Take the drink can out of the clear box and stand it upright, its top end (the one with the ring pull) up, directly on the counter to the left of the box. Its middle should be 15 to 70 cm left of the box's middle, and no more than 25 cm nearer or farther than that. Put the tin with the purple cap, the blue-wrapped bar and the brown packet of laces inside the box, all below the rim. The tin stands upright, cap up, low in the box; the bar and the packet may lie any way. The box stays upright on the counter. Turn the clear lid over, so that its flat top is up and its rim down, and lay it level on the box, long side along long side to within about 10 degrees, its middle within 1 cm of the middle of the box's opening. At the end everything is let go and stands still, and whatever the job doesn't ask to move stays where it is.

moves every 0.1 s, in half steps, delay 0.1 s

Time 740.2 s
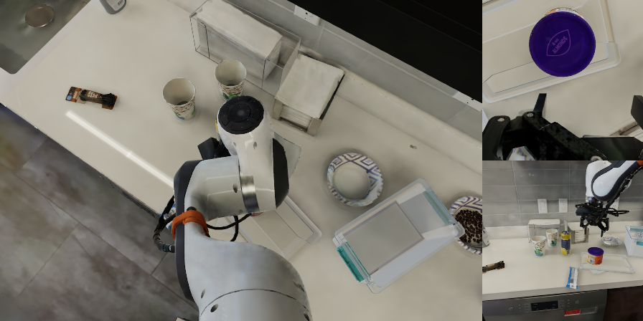C571 R517708312512599503465501594088e504589203

R517546485496502516500
R511548489498502512500
R512546492498502510500
R515542495499502508500
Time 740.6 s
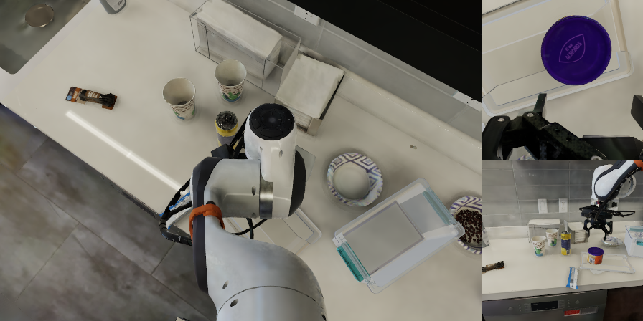C571 R518712309504600501464501593088e506590204

R517536496500502506500
R517532496500504506500
R517530496500504504500
R517530496499504504500
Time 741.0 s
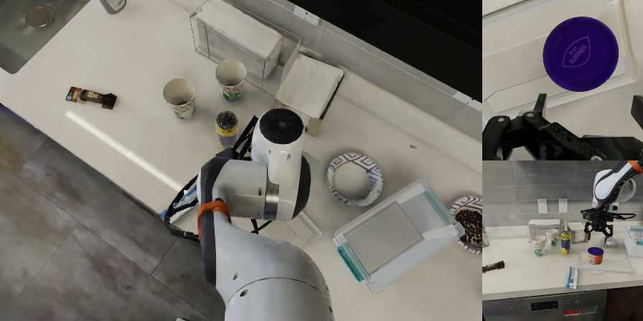C571 R518716309501600500464500593088e507591206

R514528497
R513522499
R513518501
R513514501
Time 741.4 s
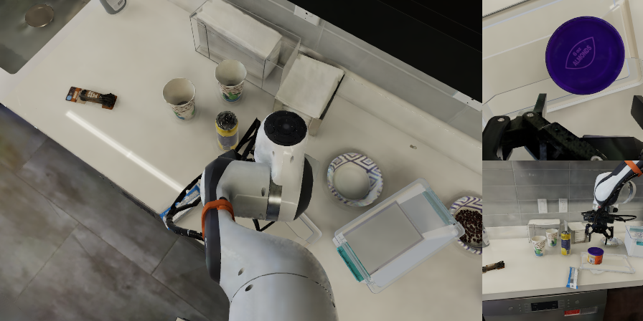C571 R519718308500600499464501593088e508591207

R513512501
R513512501
R513512501
R511510500
R506508500
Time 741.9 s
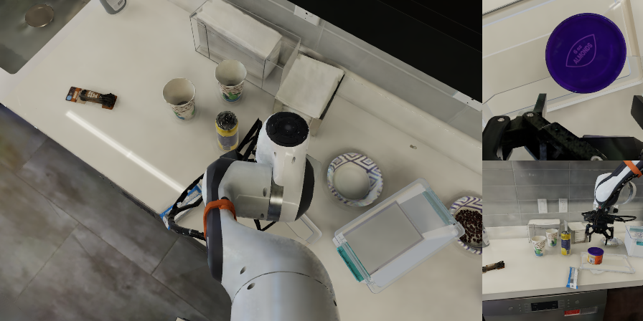C571 R520719308500600499465501594088e508592207

R502504501
hold
hold
hold
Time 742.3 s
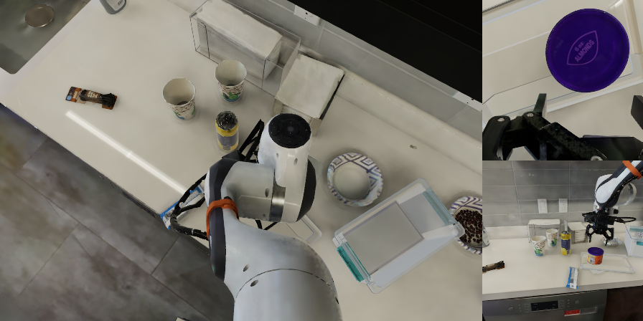C571 R520720308499600499465500594088e509592208

hold
R495520496
R490542494
R480558490
R473566487
R463554486
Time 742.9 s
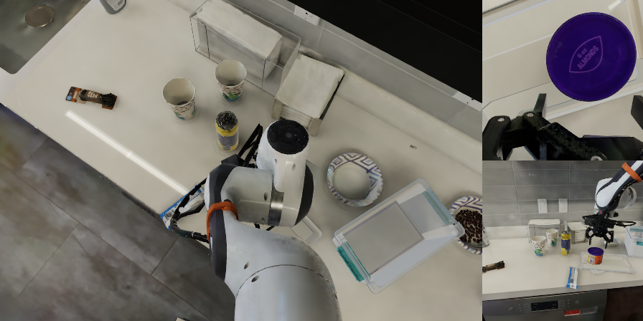C571 R519726307498600500465500594088e509593209

R455538485
R455518485
R455506485
R470498488
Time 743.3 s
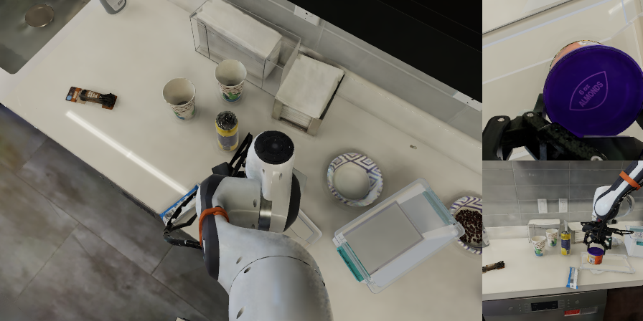C571 R512731305498600499466500594088e508594211

R485494490
R497492492
R500490494
R500490494501500496460
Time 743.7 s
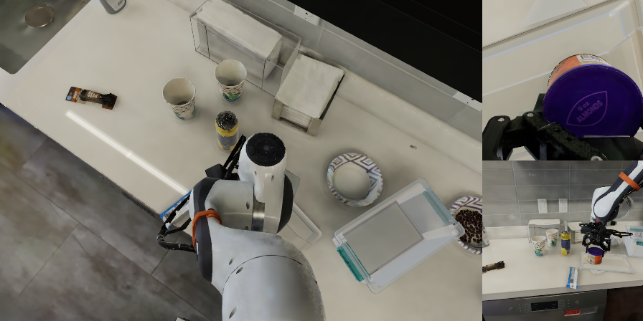C571 R510732305497600499466500594088e508594212

R500490494501500496460
R500492496501500496460
R499492497501500496460
R498492499501500498460
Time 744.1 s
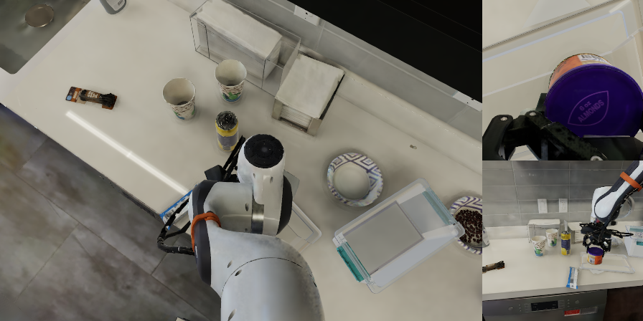C571 R510731304499600499466500594085e507594211

R500494500
R501496503
R502498501
hold
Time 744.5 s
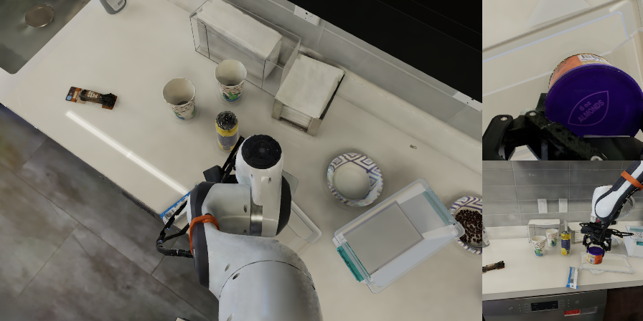C571 R510730304500600500466500594085e507593210

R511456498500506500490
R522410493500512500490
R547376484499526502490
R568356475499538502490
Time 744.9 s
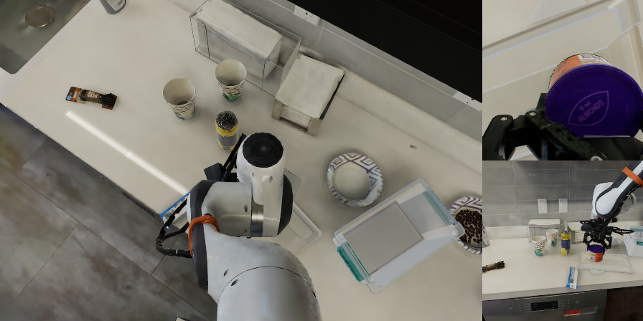C571 R512723304500600501470499595085e506591205

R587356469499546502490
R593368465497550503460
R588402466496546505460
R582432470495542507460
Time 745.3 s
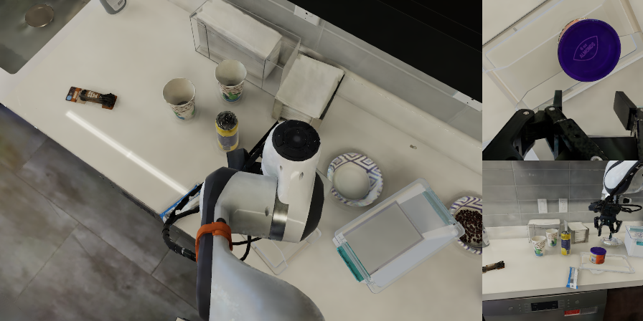C571 R527701299503600502493498600050e503586193

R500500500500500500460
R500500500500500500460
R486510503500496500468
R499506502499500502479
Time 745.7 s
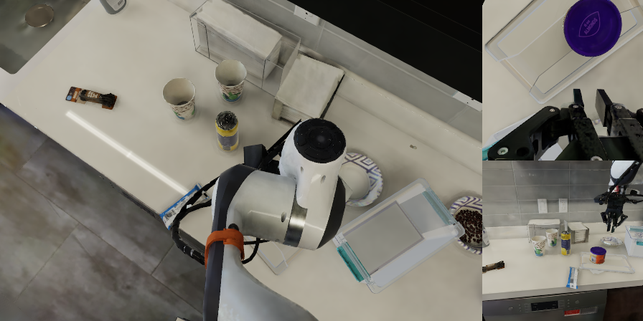C571 R530697298503600502498498600011e502585189

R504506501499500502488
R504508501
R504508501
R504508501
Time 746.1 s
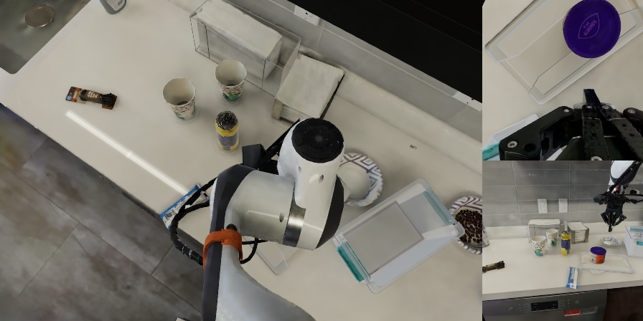C571 R530697298503600503498498600000e502585189

R500522504497500501518
R496534509497500503518
R492544514497500503533
R490550520499502504524
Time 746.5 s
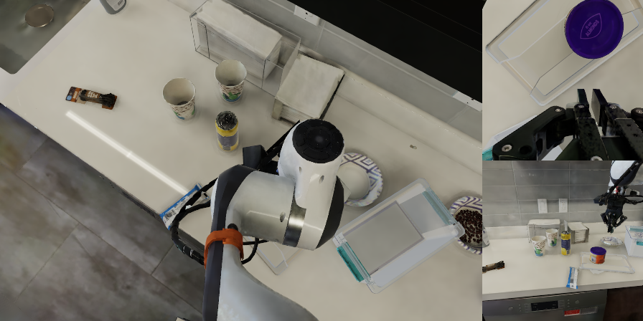C571 R530699297502600501499499600021e502585190

R487552523499502504534
R484550526499502504524
R481552527499500504533
R478552528499500504524
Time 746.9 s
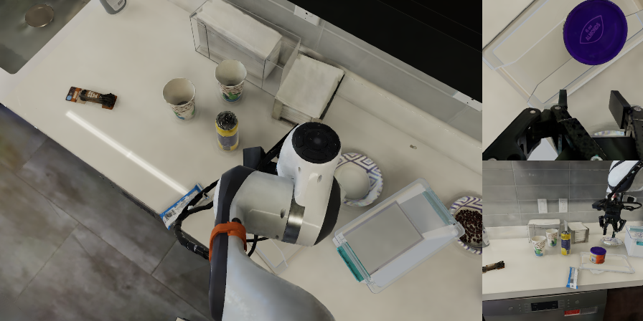C571 R529706299501600500500500600058e504586194

R482552525499500502530
R486548525499500502520
R489544522499500502511
R493538519
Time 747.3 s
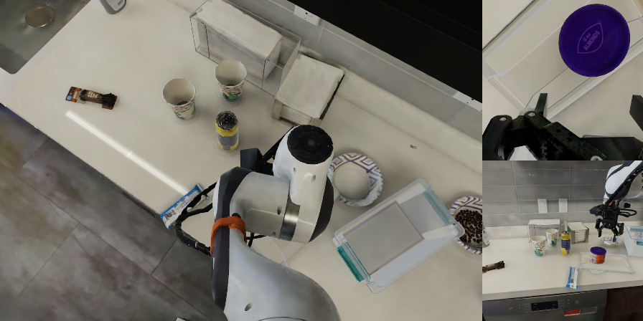C571 R527713300500600500500500600088e506588198

R493532519
R494528517
R494526517
R494526517
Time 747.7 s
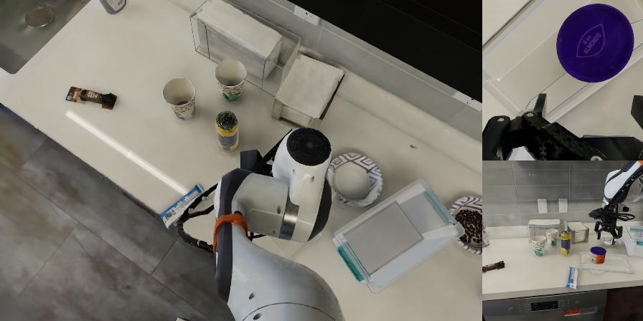C571 R527716300499600500500500600088e507589201

R492524516
R492518514
R492514514
R495510513
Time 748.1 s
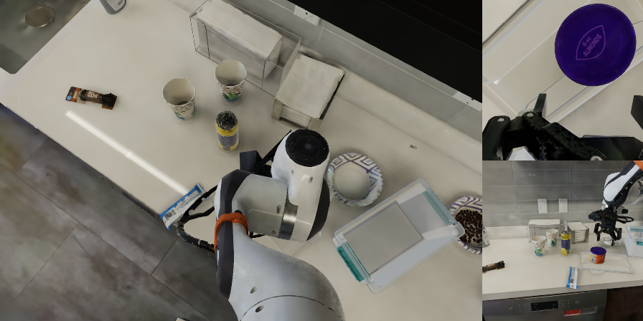C571 R526718301499600500500500600088e507589202

R495508513
R495508513
R495508513
R495506513
R498504512
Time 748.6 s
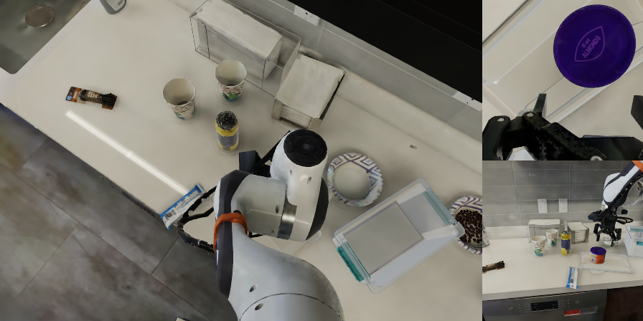C571 R526719301499600500500500600088e508590203

R499502508
R500500504
hold
hold
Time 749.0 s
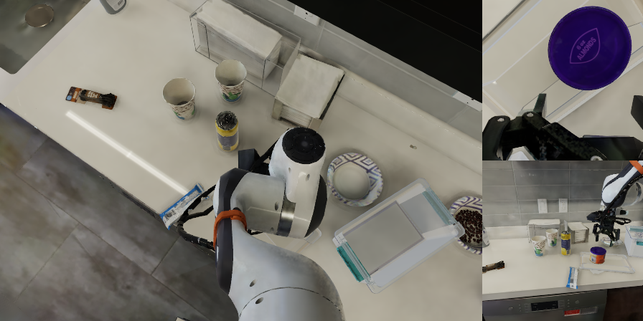C571 R526719303499600500500500600088e508590204

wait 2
R494520498
R488542498
R477558500
R468568499
R458556497
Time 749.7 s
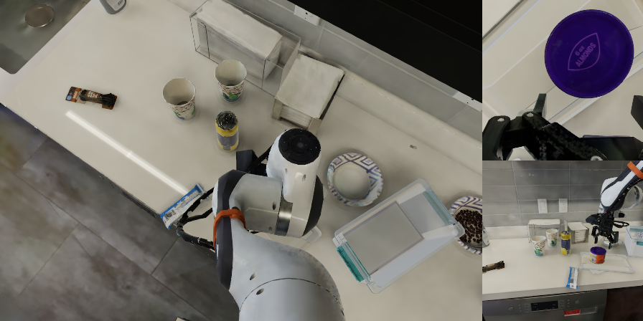C571 R523725303499600500500500600088e509592207

R453542495
R451522494
R453508493
R469500492
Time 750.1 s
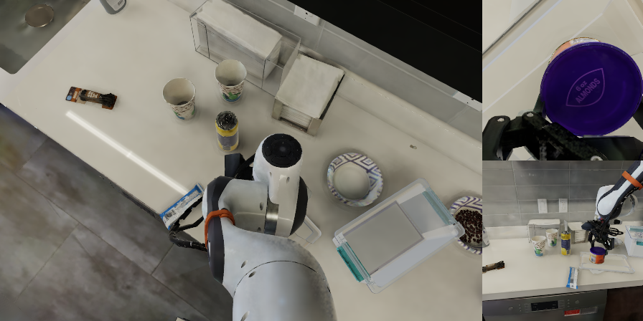C571 R516730304499600499499501600088e508593210

R482500491
R495498490
R500498489
R502498490501502498460
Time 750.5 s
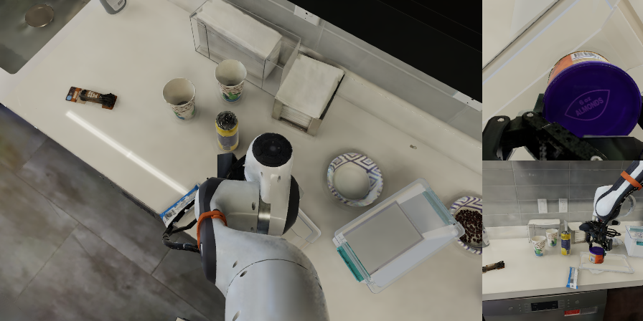C571 R514730304499600499500501600088e508593210

R502498490501502498460
R502498490501500498460
R500498489501500498460
R502498490500500500460
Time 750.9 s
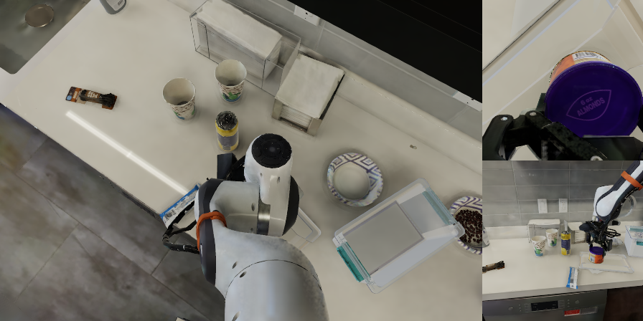C571 R514730304499600500500500600085e508593210

R502500490
R500500494
R501498496
hold
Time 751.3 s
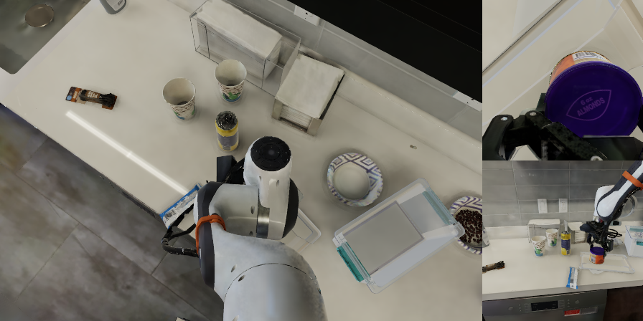C571 R514730302500600499500501600085e507593209

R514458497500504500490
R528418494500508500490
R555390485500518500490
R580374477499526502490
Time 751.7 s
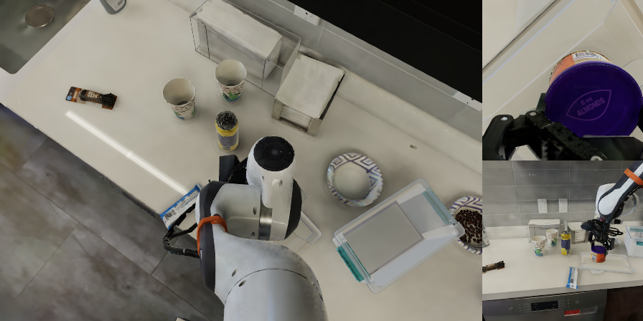C571 R517725302500600500504500600085e507591205

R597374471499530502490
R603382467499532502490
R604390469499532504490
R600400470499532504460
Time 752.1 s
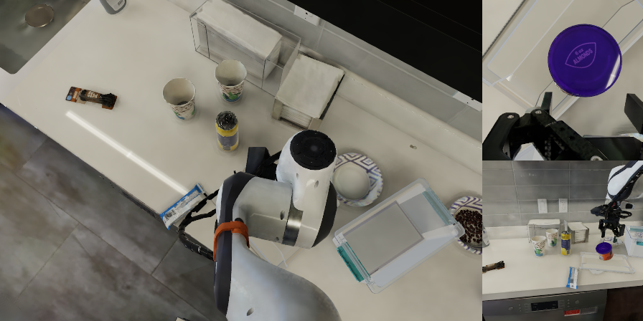C571 R534708296502600500519499598068e505587195

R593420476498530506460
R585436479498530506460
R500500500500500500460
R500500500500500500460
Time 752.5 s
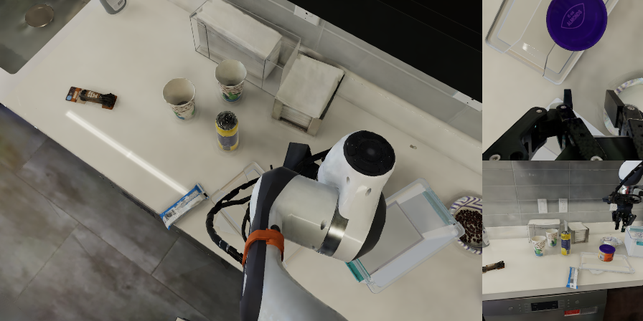C571 R547698292502600501532498595031e505585189

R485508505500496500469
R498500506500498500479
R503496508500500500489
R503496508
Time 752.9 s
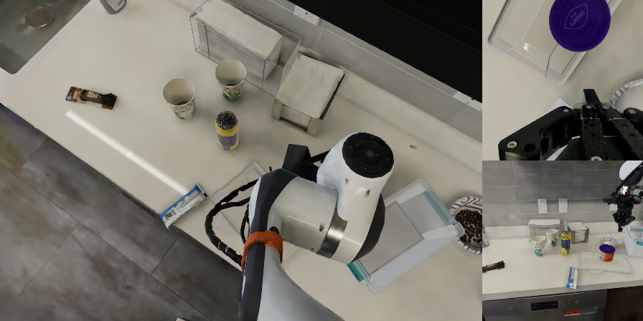C571 R545699291502600500531499595000e505585188

R503496508
R503496508
R499502513501484498514
R493508519501468496511
R488512525501456496520
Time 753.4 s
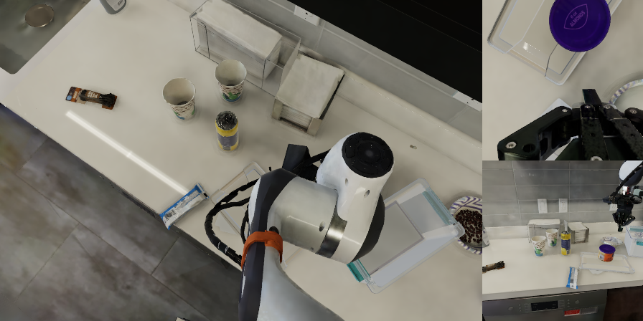C571 R545699292502600501527499596012e504585189

R485520528501448496511
R485526528500446496521
R485530528500444496512
R482530530500442496522
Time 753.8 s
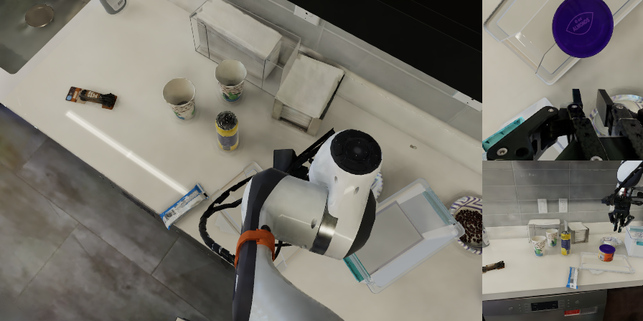C571 R542700295504600502503498600032e504585190

R482530530500442496513
R482528530500442496523
R482528530500442496515
R482528530500442496523
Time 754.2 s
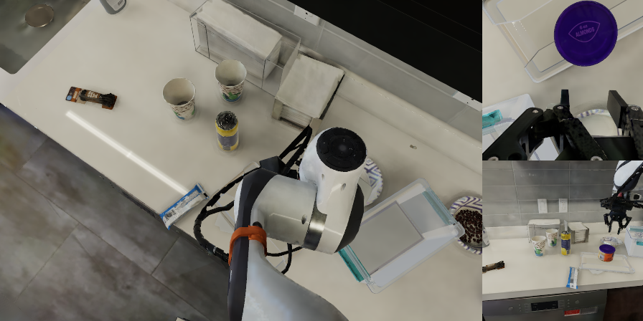C571 R540703298505600504476498597052e505586192

R482528530500442496517
R482528530500442496520
R481528531500442496512
R485534527500454496519
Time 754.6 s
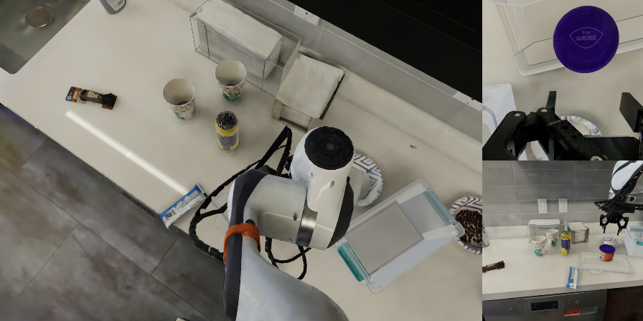C571 R537706301506600506451498587079e505587195

R489538522499466497509
R494540517499476497507
R495538513498482499500
R495534513498484499500
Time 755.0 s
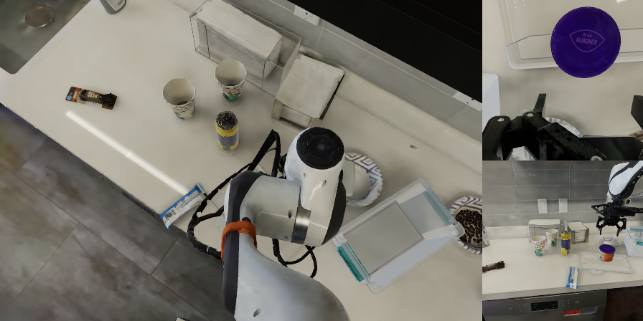C571 R536709303507600506441499581088e506587197

R496532511500484500500
R495530513500486500500
R494530510500486500500
R495524509500488500500
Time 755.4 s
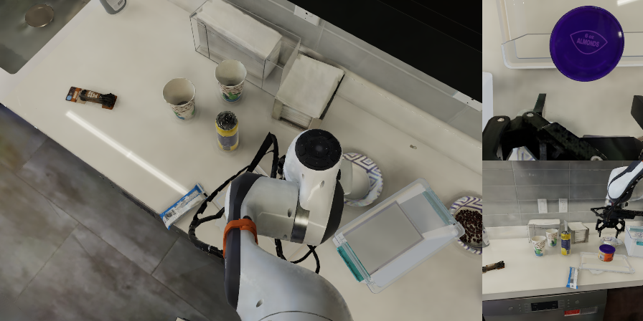C571 R536712304507600507437499578088e507588199

R495520507499490497500
R495514507499492497500
R495512507500494500500
R495510507
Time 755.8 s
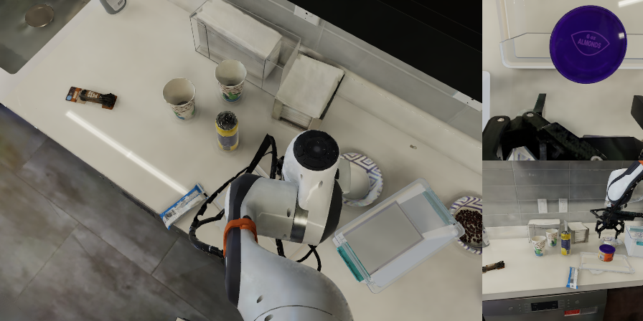C571 R536714304507600506436500576088e508589200

R496510505
R496510505
R497508503
R499504504
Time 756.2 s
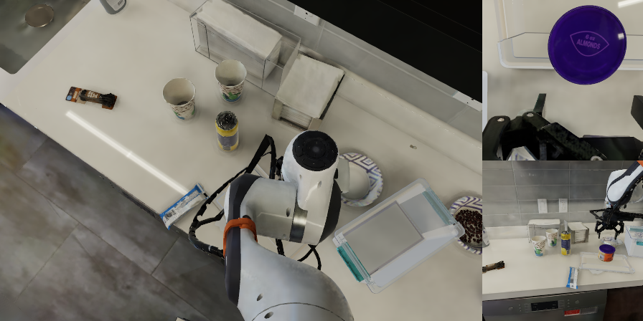C571 R535715304507600507434499576088e508589201

hold
hold
hold
hold
